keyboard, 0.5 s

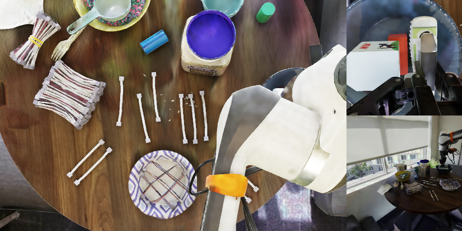R 202 761 52, 0 100 -3, -100 0 -2, 17. Camera 852, -3 100 5, 100 3 0

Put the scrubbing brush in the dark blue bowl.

> d1 f9 x17
